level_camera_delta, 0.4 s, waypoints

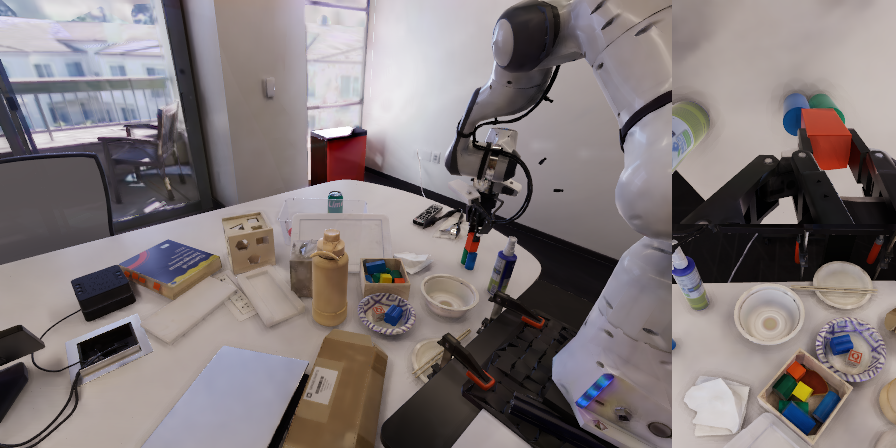R 462 532 920, -4 100 -2, -14 1 99, 29. Camera 647, 1 48 88, 100 -2 0

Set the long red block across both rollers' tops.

R501500499501501499471
